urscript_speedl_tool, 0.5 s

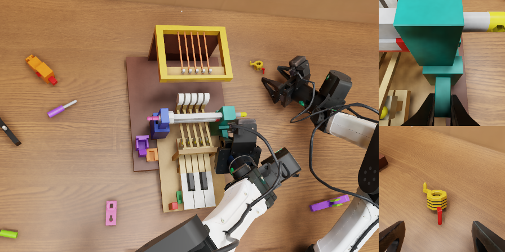R 444 824 420, -56 47 68, 77 0 63, 66. L 273 768 200, -7 71 70, 100 0 10, 15. Camera 860, 22 93 28, 97 -23 0

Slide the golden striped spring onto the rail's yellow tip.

speedl(in_tool([0.002, 0.000, 0.033, 0.00, -0.01, -0.01]), a=5) # right
rq_move(99) # right
speedl(in_tool([-0.020, 0.007, -0.013, -0.02, -0.03, 0.04]), a=5) # left
rq_move(255) # left
